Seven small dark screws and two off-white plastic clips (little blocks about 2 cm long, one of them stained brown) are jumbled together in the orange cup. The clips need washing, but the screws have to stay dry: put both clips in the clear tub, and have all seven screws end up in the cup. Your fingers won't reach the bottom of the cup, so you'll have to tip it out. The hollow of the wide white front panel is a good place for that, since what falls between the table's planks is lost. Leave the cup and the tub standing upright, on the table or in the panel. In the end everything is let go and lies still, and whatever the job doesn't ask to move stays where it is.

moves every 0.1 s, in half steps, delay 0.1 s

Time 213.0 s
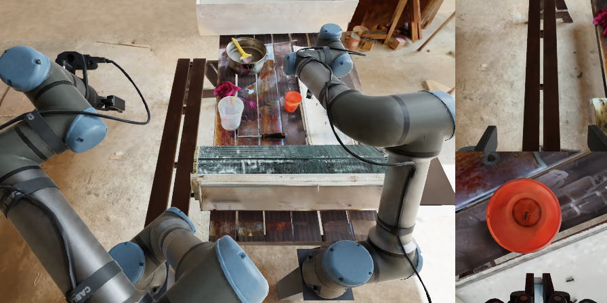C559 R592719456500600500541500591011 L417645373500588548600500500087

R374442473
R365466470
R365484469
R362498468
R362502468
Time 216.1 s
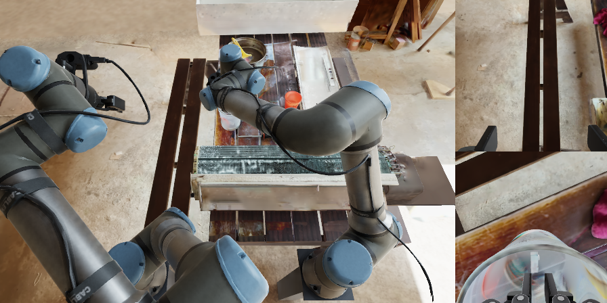C559 R507729438500600500541500591016 L417645373500588548600500500087

R500482500
R500464500
R504420503500502500500
R507390505501504502500
R551400516503528501500
R593434524503550501500
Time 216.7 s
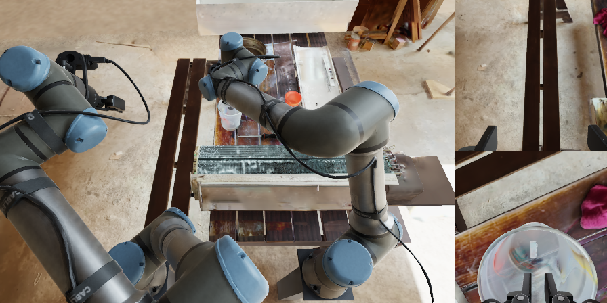C559 R508715438500600500543500590016 L417645373500588548600500500087

R630472534500568500500
R635488534500570500500
R637498535500570500500
R636498533500572500500
R637498535500570500500
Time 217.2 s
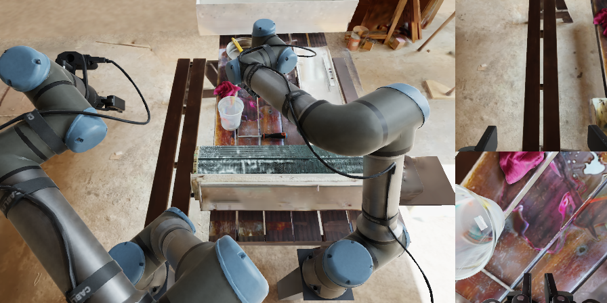C559 R537709445501600500582500557016 L417645373500588548600500500087

R635498534500572500500
R633506535501564502500
R634514537501558502500
R631534536500540500500
R628546535500528500500
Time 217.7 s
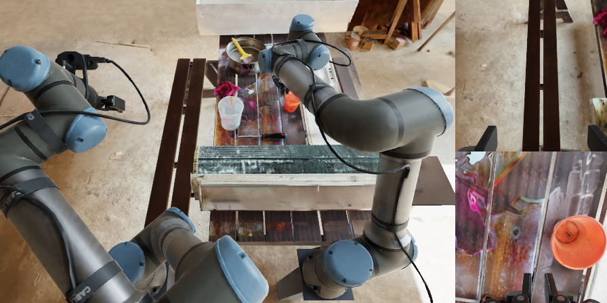C559 R568711453500600500599500511016 L417645373500588548600500500087

R623560533502512499500
R620566532
R618572532
R617574530
R610570531
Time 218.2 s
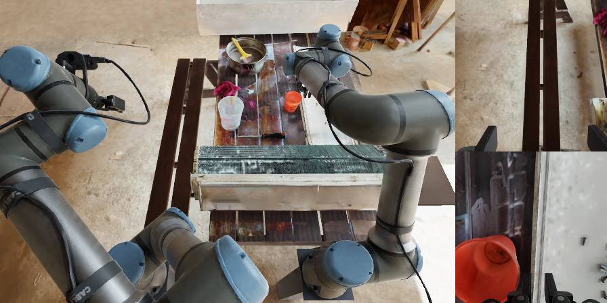C559 R598727460500600500600500502016 L417645373500588548600500500087

R604570527
R564550519
R528534510
R500512504
R499506503
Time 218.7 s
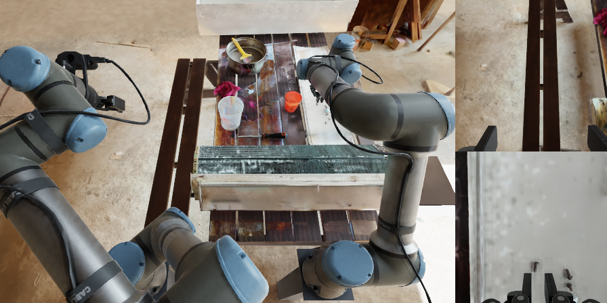C559 R611737464500600500600500502016 L417645373500588548600500500087

hold
hold
R497508504500508500500
R499514507500514500500
R497520508500516500500
R497522508500512500500
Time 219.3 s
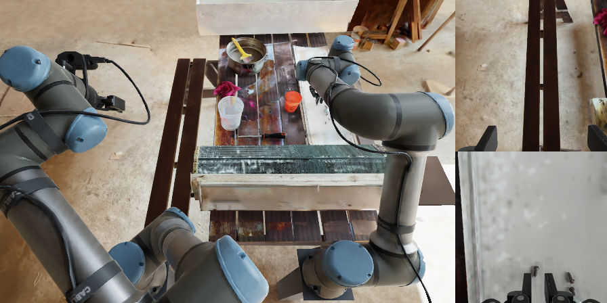C559 R611739464500600500600500497016 L417645373500588548600500500087

R498522505500506500500
R499520503
R498514501
R498512501
R497508499500500500485
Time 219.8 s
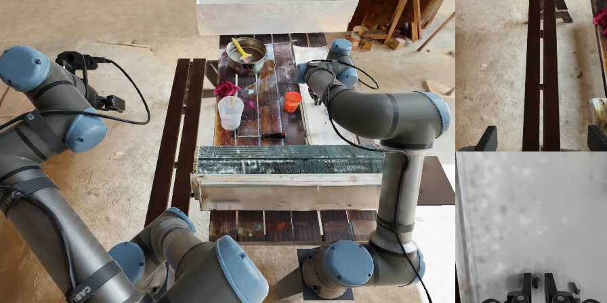C559 R611743465500600500600500493016 L417645373500588548600500500087

R498506501500500500485
R498502501500500500485
R498500501500500500495
R500500500500500500495
R500500500500500500495
R493484499
R486468498
R466428495
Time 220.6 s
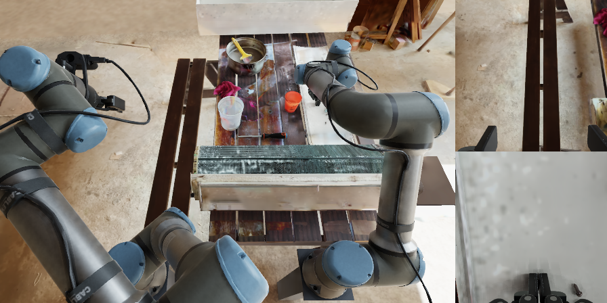C559 R611743465500600499600499493005 L417645373500588548600500500087

R452398493
R420390489
R401402486
R381438483
R377464480
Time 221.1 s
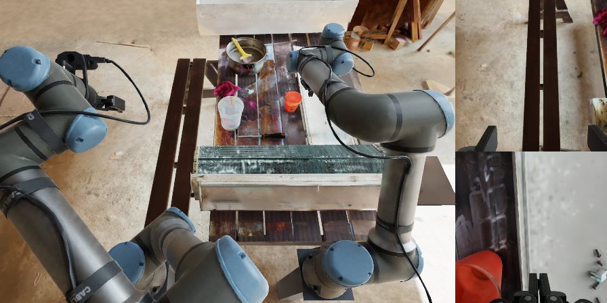C559 R595724463501600500600499493005 L417645373500588548600500500087

R401490483
R430496491
R470500495
R487498497
hold
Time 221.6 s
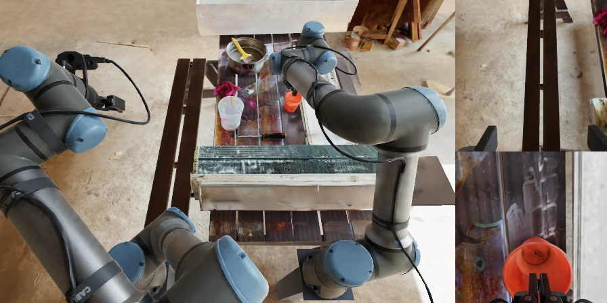C559 R578722460501600500600499493005 L417645373500588548600500500087

R500496500
R500496500
R500496500
hold
hold
hold
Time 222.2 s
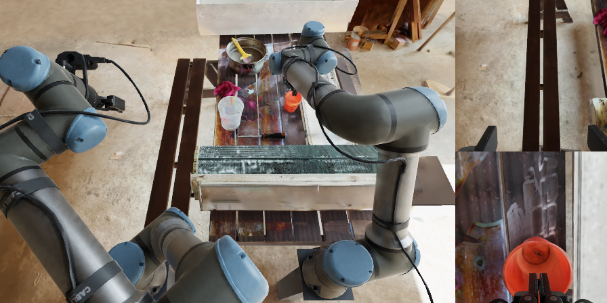C559 R578721460501600500600499493005 L417645373500588548600500500087

hold
R500520500
R501540502
R501562502
R502572499
R502560499
R502542499
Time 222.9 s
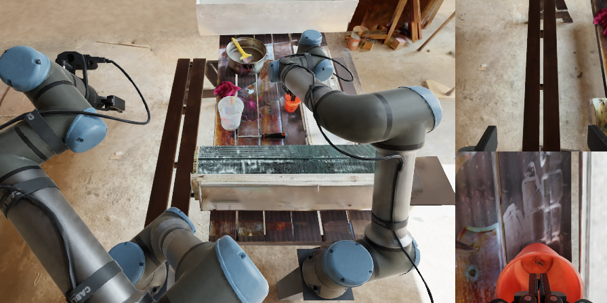C559 R578731460500600500600500493005 L417645373500588548600500500087

R500520500498500501514
R502512499498500501506
R502506499500500500506
hold
hold
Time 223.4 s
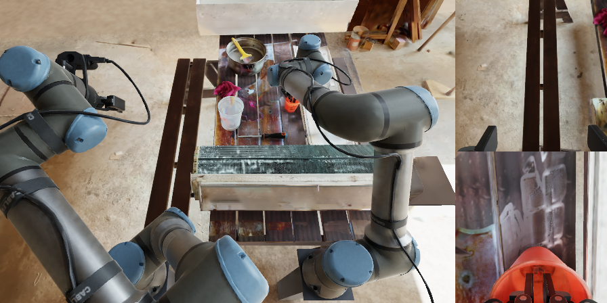C559 R578735460500600500600500493011 L417645373500588548600500500087

hold
hold
R498484501
R498468501
R514432502500494500500
R530410501500486500500
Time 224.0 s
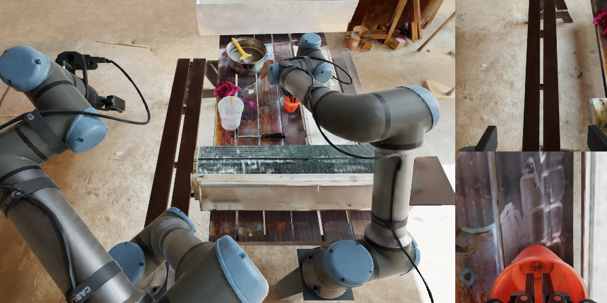C559 R578732460500600500600500493011 L417645373500588548600500500087

R572426501500466500508
R606460500500450500508
R629502501500446500508
R628516499500452500500
R622542500500468500500
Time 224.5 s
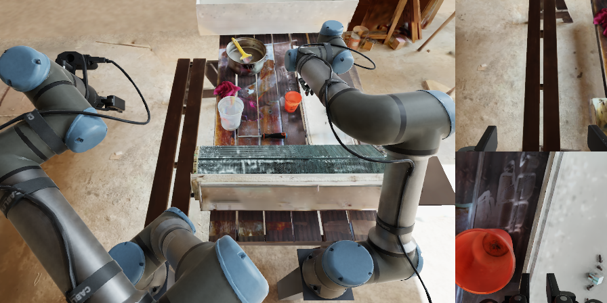C559 R597721460500600500597500523019 L417645373500588548600500500087

R617556500500478500500
R601572500500492500500
R589576497
R553558498
R526536498
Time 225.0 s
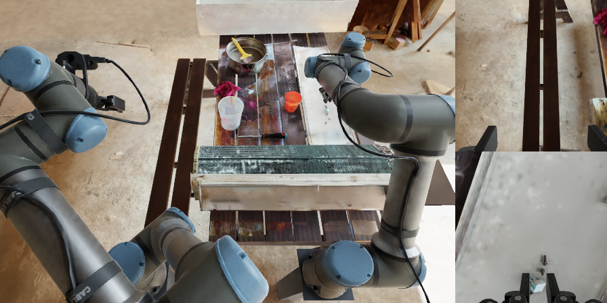C559 R622735460500600500594500535019 L417645373500588548600500500087

R503516496
R501510497
R501504497
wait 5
R499508507
R497516515500498500500
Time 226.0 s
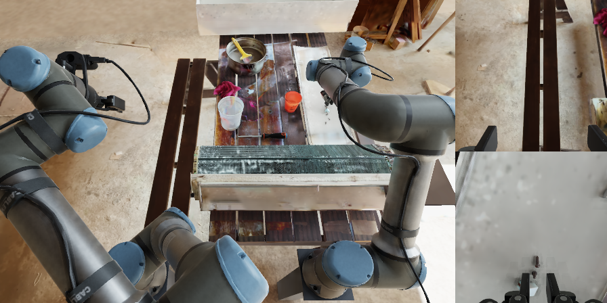C559 R622737460500600500594500535019 L417645373500588548600500500087

R494522519
R493522517
R494520510
R497518506
R499514503
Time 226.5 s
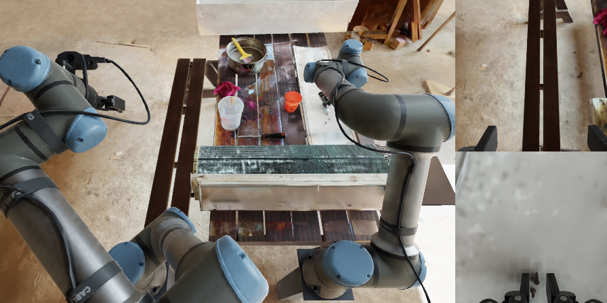C559 R621742463500600500593500536019 L417645373500588548600500500087

R498514501
R500508500500500500481
R499504498500500500481
R499502498500500500482
R498500501500500500495
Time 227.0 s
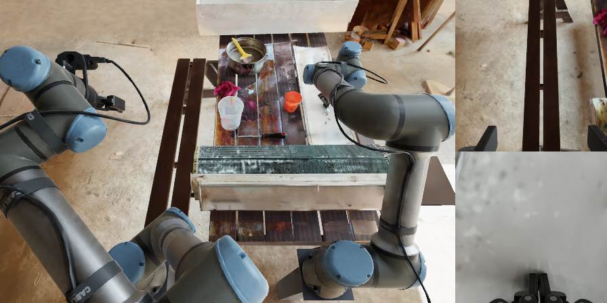C559 R621744463500600500593500536005 L417645373500588548600500500087

R498500501500500500495
R498500501500500500495
hold
R491486500
R484472499
R465436498
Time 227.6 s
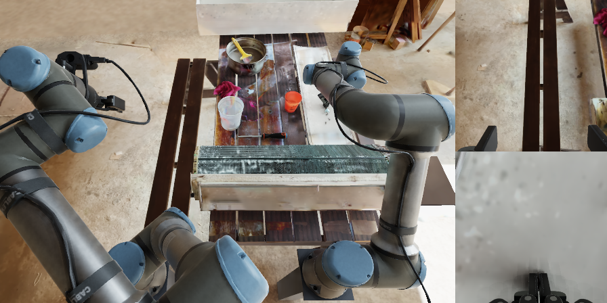C559 R620743463500600500593500536005 L417645373500588548600500500087

R450408499
R425396498
R411404497
R392430495
R380448494
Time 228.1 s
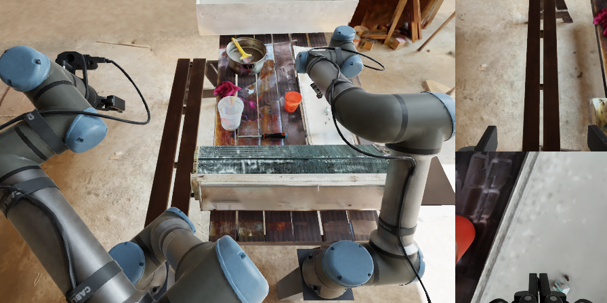C559 R606725462500600499593500536005 L417645373500588548600500500087

R375476493
R378492491
R409502493
R436500497
R472496499
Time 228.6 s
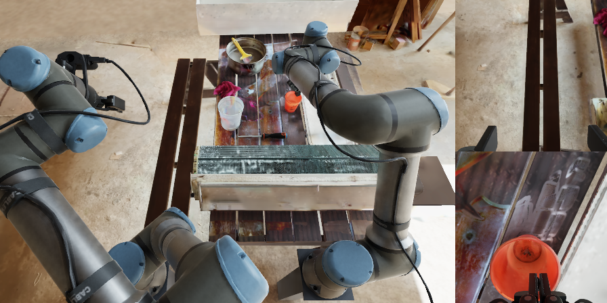C559 R581722460500600500593500536005 L417645373500588548600500500087

R488496499
hold
hold
hold
hold
hold
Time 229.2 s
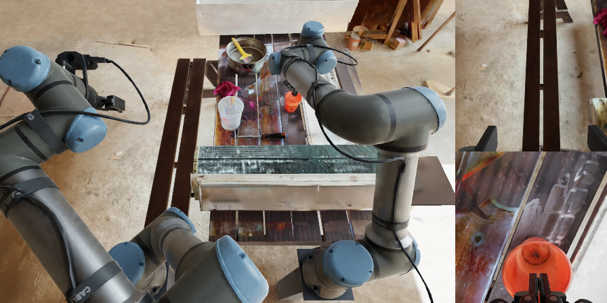C559 R578721460500600500593500536005 L417645373500588548600500500087

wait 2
R500520500
R500540500
R500562500
R500570500
R500558500
R499542498
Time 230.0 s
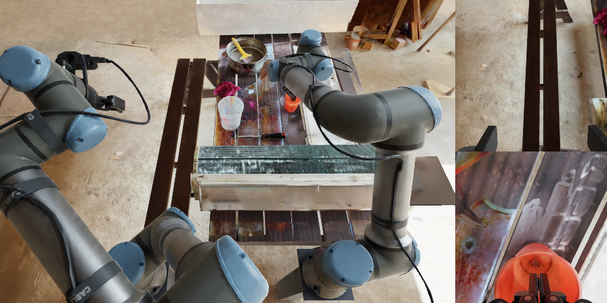C559 R578731460500600500593500536005 L417645373500588548600500500087

R499520498500500500514
R499512498500500500506
R498506501500500500506
hold
hold
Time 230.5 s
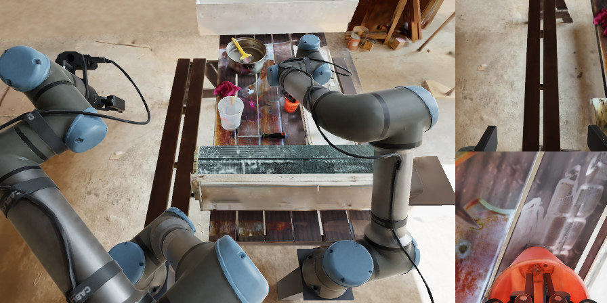C559 R578735460500600500593500536011 L417645373500588548600500500087

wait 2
R500484500
R500468500
R512432498500504500500
R527408500500510500500
R571424495500528500508
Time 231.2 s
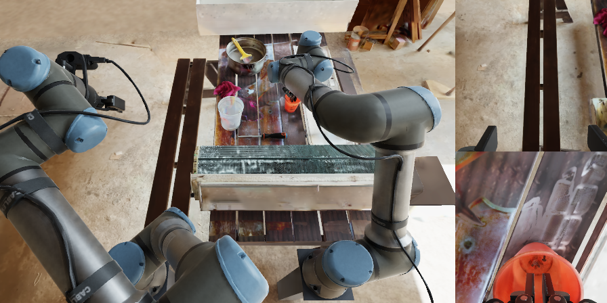C559 R579728460500600500594500535011 L417645373500588548600500500087

R606458492500542500508
R630500489500546500507
R625516489500540500500
R619540490500528500500
R615556488500520500500
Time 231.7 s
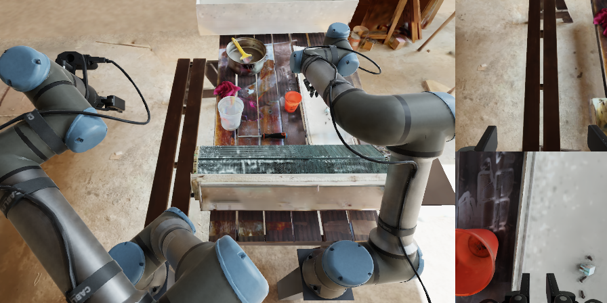C559 R603723458500600500600500507019 L417645373500588548600500500087

R600570489500508500500
R589572490
R551556494
R525534496
R504514498
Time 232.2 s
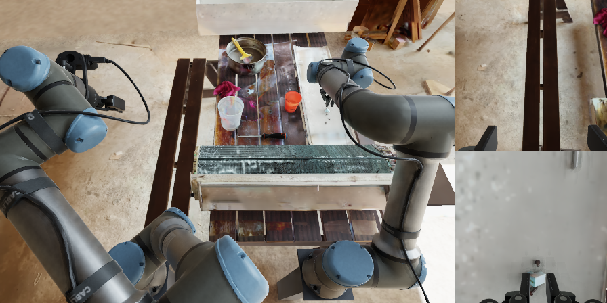C559 R621736457500600500600500501019 L417645373500588548600500500087

R502506499
R501502497
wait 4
R502506508
R502512517
R501520520
R501524515
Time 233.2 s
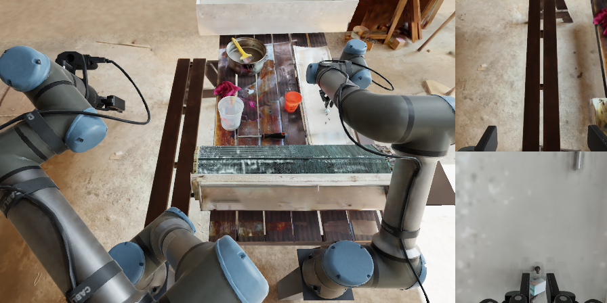C559 R621738458500600500600500501019 L417645373500588548600500500087

R500524509
R501522506
R501516502
R500514500
R500510500500502500481
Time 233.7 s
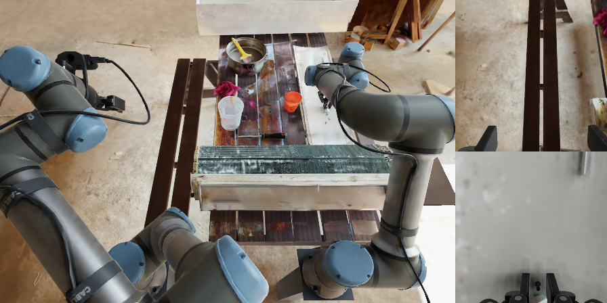C559 R621743460500600500600500501019 L417645373500588548600500500087

R500508500500502500481
R502506499498500501482
R501504497
hold
hold
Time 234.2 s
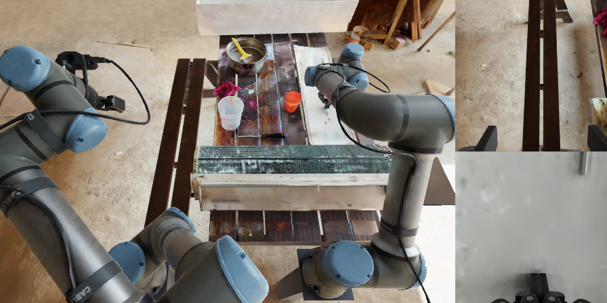C559 R621743460500600500600500501003 L417645373500588548600500500087

hold
R493488499
R484474499
R462436501
R446406505
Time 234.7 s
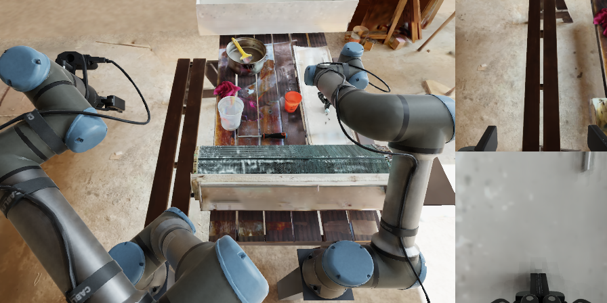C559 R620741459500600499600500500003 L417645373500588548600500500087

R421394505
R408404505
R386428505
R377448505
R371476503
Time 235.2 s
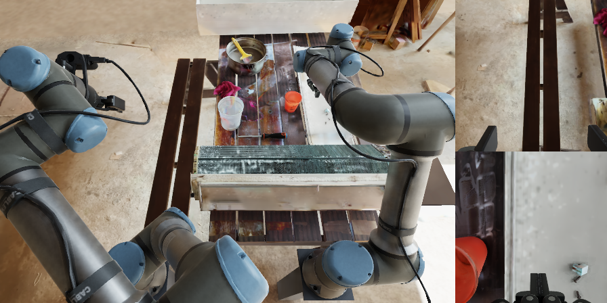C559 R601723460500600499600500500003 L417645373500588548600500500087

R375490502
R404498502
R431498502
R470496502
R485496501
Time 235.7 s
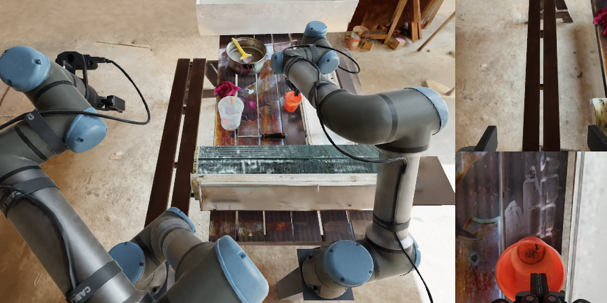C559 R579721460500600499600500501003 L417645373500588548600500500087

R496496502
R498496501
R498498501
R498496501
R498498501
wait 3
R498518501
R498540501
R500562500
R502572499
